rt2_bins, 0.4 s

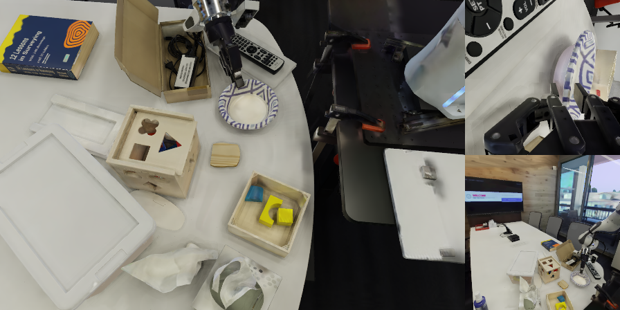R 412 -88 35, -39 74 -55, -25 49 84, 27. Camera 385 441 679, 4 -44 -90, -100 -7 -1

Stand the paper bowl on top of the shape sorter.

0 126 132 122 128 128 128 194
